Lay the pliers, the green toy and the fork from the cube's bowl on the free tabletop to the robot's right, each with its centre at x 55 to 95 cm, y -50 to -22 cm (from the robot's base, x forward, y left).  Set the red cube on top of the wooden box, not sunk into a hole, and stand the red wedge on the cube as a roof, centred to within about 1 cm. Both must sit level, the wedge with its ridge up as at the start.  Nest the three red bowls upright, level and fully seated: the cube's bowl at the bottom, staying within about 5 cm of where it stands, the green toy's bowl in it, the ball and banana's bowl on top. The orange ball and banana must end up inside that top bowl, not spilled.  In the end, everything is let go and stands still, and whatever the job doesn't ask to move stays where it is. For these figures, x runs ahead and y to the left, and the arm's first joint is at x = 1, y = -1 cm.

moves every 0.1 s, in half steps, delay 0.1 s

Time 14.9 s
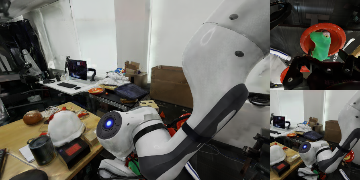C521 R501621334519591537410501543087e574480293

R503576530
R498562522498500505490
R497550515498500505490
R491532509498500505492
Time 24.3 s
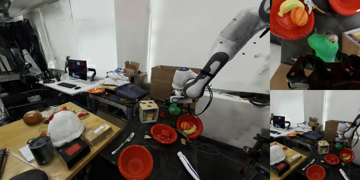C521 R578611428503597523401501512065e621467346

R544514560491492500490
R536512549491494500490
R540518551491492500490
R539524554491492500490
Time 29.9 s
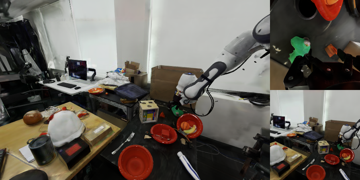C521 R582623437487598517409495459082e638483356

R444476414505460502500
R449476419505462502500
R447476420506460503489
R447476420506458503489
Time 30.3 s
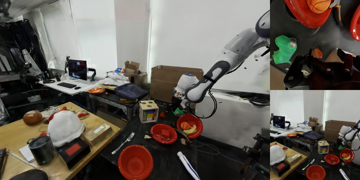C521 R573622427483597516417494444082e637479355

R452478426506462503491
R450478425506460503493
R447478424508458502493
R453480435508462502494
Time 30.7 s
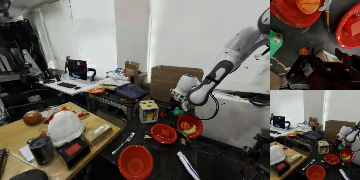C521 R563620415476596514432494427066e636477354

R452480433508462502493
R448478430506462503493
R449478432506462503493
R447478429506462503493
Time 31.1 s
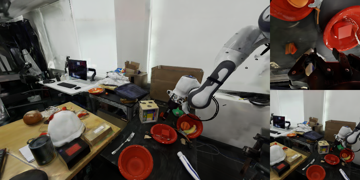C521 R555619406471595511447494416056e634476354

R444478428508462502492
R443480426508462502494
R440480424508462502493
R440478424508462502494
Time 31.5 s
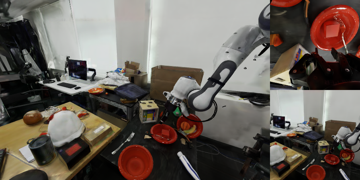C521 R547618397468594508461495408048e632475353

R443478429506464503495
R460480449505474502500
R468484458505476502494
R475486463507478501495
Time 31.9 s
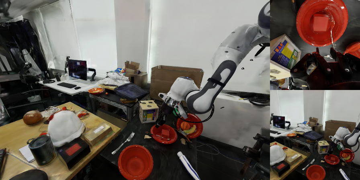C521 R536616385464593504479496402041e629475352

R476488465505478502500
R477490467505480502500
R480490472505484502500
R485494476504486500500
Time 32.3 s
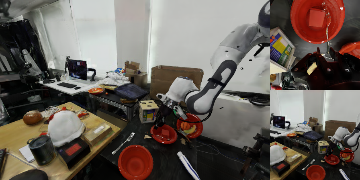C521 R533615380463593503488498401036e627475352

R487494480503488501500
R485494481503490501500
R486494483503490501500
R488496482503490501500
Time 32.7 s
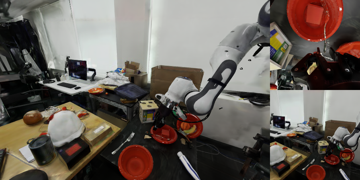C521 R531614378463593502492499400036e627475351

R489498483503490501500
R493498488502492499500
R495500491
R497500495
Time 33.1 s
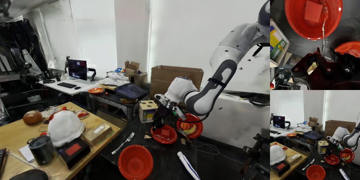C521 R529614376462592501496499400036e626475351

R500502496
R500502496
R500502496
hold
hold
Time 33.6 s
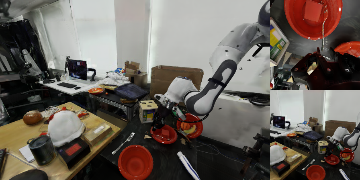C521 R529614376462592501497500400036e626475351

hold
hold
hold
hold
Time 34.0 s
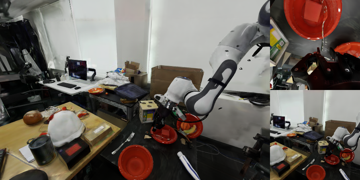C521 R529614375463593500498500400036e626475351

R495522503500496500500
R488544502500492500500
R480560504501492502500
R471568505
R471564505
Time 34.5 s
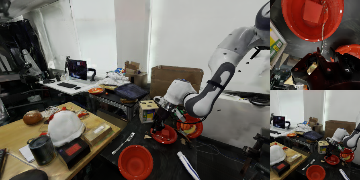C521 R529618374463593499501499400036e626479352

R476558506
R482538510
R486522512
R490510515
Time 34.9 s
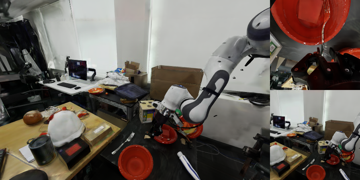C521 R526626373464593498501498400036e623485353

R492504514
R493504513504500503463
R494504510504500503463
R495504507502500504466
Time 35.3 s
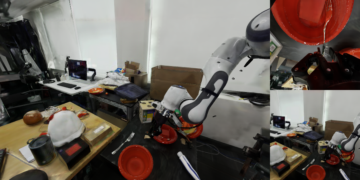C521 R526626374463593498501499400034e622486353

R495502503502500504476
R496502502501500502486
R498502501501500502495
hold
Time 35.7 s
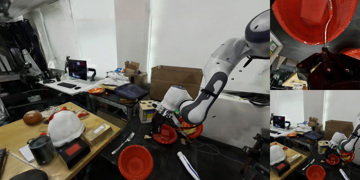C521 R525627375462593499502500400004e622487353

hold
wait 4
R506476494
R512452489
R514408488
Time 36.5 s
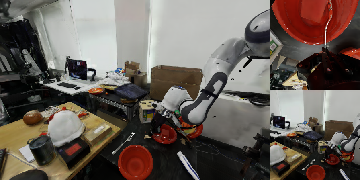C521 R525627375462592500502500400004e621487353

R517366486
R522354486
R533364484498502492496
R538408482496502489496
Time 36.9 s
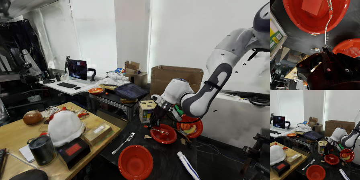C521 R522614376458591501502502400004e625479352

R537446475496500489496
R534474475494500489496
R528486476495500491496
R525490479494500494496
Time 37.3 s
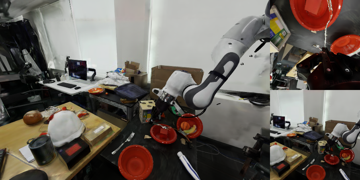C521 R524604376459591501502502400004e628470350

R521488484496500493496
R519486489497500495496
R513486495
R508490498
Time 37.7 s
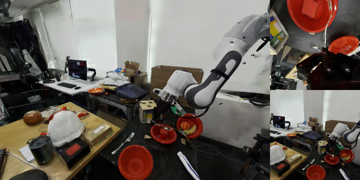C521 R526604374461592499501500400004e630469350

R504496498
hold
R498504501
R496504502
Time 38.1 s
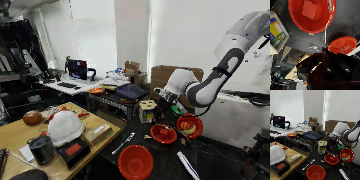C521 R527602373462593499502500400004e630467349

R495504503
R495504503
R495504503
R495504503
R495504503
R495504503
R516498525500502496496
R535492547500504491496
R534492545501504493496
R543484554500504491496
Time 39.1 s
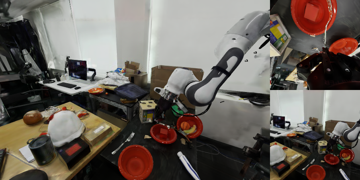C521 R529603375464593499501500400004e631467349

R550482557499504489496
R558478564499506487496
R547478552499504489496
R549478553500504488496
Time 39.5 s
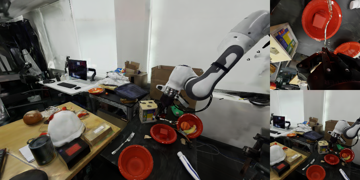C521 R537602385469595500498499400004e637467351

R551480556499504487496
R559480566499506487496
R547480552500504488496
R550482554500504488496
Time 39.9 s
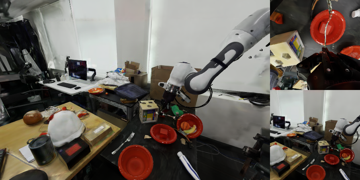C521 R545600394474597500495499400004e640465351

R554484557499504487497
R562484567499506485496
R549484555500504488496
R550488557500506488497
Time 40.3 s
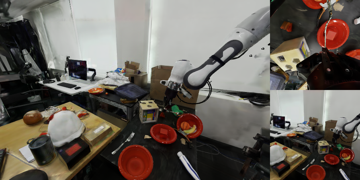C521 R553599402480598500492499400004e643465351

R553492560499506487496
R563494568499506485497
R551496559499504487497
R552506561499506487496
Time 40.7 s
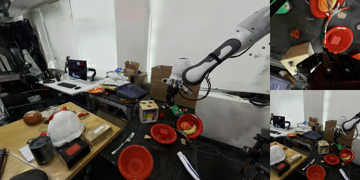C521 R560598411486599500490499401004e644465351

R553518562499506487496
R558528568499506485496
R540526556500506488496
R533542552500504491496
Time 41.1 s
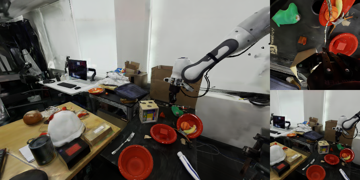C521 R569599419493600500487499401004e644467352

R532556551499502494497
R534564554
R533578552
R529590548
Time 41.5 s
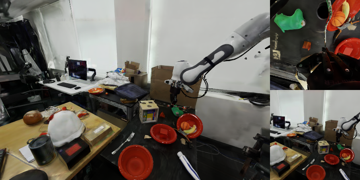C521 R575605425495600500486499401004e644473354

R524598544
R513576536
R509578534
R508578535
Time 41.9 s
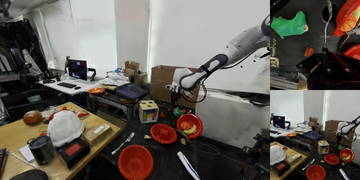C521 R579616429496600498486498401004e644481357

R510582535
R507568530
R503564526
R499556523507502501497
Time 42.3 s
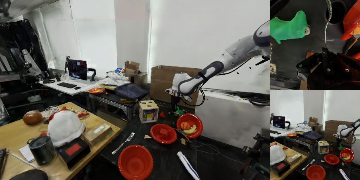C521 R581626431496600498486497401004e642490358

R500550521507502501496
R499544519506500499496
R501538518
R501528518
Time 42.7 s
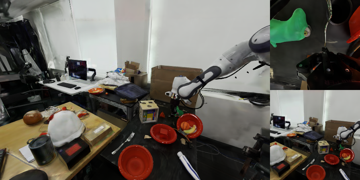C521 R581633431496600498485497401004e641495359

R501526518
R501526515
R501528515
R502530512
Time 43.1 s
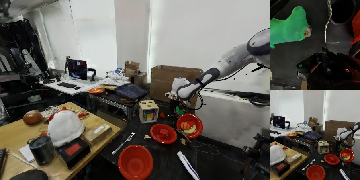C521 R581635432496600498485497401004e640498359

R502528512
R501522513
R501516513
R501512515
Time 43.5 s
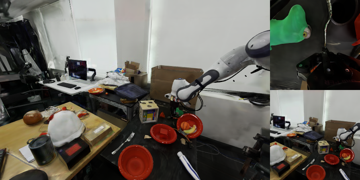C521 R581638432496600498485497401004e640500359

R501510515
R502510512505500502523
R501510511504500500523
R501510506503500501521
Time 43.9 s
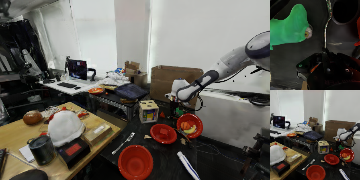C521 R581638433496600499485498401009e639501359

R500506504502500499511
hold
hold
hold
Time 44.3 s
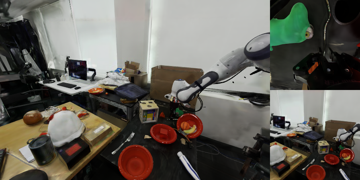C521 R581639434496600500486499401026e639502359

hold
hold
hold
hold
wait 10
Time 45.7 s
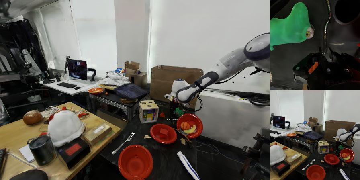C521 R581639434496600500485500401026e639501359

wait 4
R502472492
R505444488501502502500
R485416456500506504500
R469396426502510508500
R457404405502510508500
R457418393502508508500
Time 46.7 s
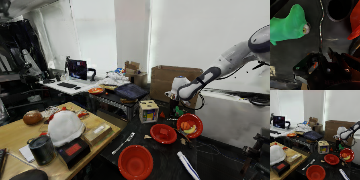C521 R579633432495600501482500402026e640495359

R462434393502508508500
R475452418501506506500
R473464421501508506516
R468472422504508507516
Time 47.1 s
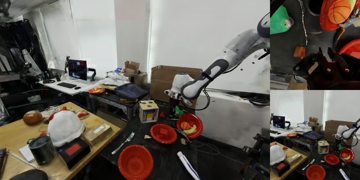C521 R571624418492600502478500403026e640482356

R461478416505510509514
R468480433504508507505
R467480431505508504512
R465480432506508506512
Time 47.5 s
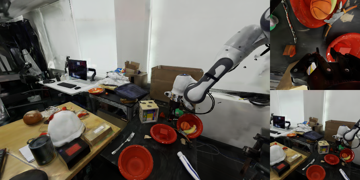C521 R565622406488599502473498404042e636476354

R462482430506508506511
R472482445505506504500
R474482453505504504506
R479482461505504504506
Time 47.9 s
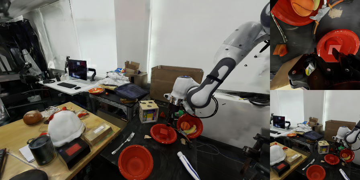C521 R560622397486599503469498405054e632473352

R481484465505502504505
R482484467505502504500
R484484475
R484484479
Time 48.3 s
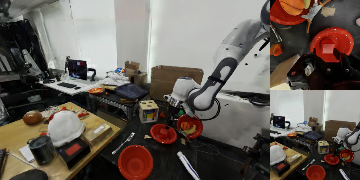C521 R557622390485599504467499406060e628471350

R486484483
R487484484
R487486484504502503500
R487486484
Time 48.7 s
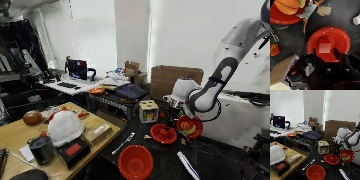C521 R556622387485599504466499406060e625470349

R489486488
R491484491
R494484497
R496484500
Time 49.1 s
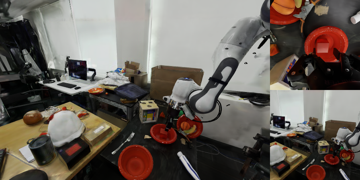C521 R555622386485599504465499406060e624469348

R496486500
R495486498
R496488497
R496492497
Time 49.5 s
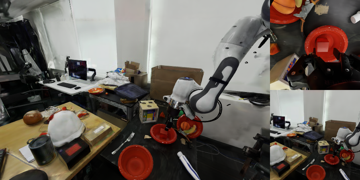C521 R554621386484599505466500406060e623469348

R499496498
hold
hold
hold
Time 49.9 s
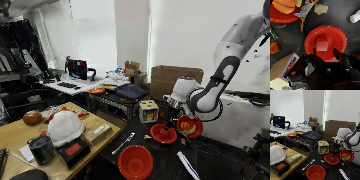C521 R554620385484599506466500406060e623468347

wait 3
R491528505
R484556509
R479580512
R474598514
R474594512
R477584513
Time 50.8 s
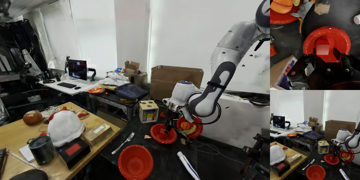C521 R554628385485599506466500406060e620473348

R482558512
R483536514
R485522515
R489514513
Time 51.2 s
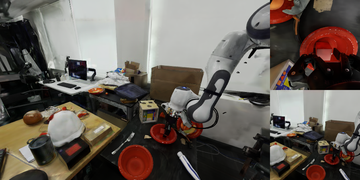C521 R553635385485599505466500406060e618480349

R490514510501500502460
R490514508501500502460
R492514507501500502460
R495512503501500502460
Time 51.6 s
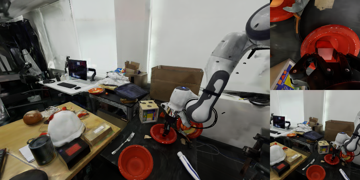C521 R552635386484599506466500406048e617481349

R496514502498500501460
R500514500498500501460
R499512498
R501512497
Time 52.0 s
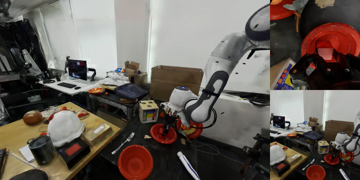C521 R551635387484598506466501406048e617481349

R501512497
R501512497
R504494495
R505476493
R507450492
R509424491
R510392490
R516368487
R524372482
R531386478496498493490
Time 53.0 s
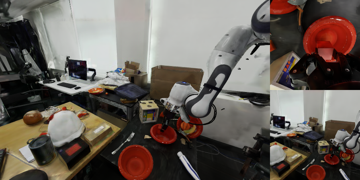C521 R548625389480598507465500406048e620475349

R533420473496498493490
R532448471496498493490
R530468472496498493490
R525476475494498494490
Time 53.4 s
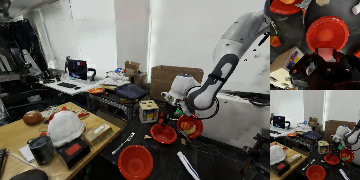C521 R549616389481598508465501406048e623467347

R523476480494498494490
R523474483496498493490
R520476487497498495490
R515480490
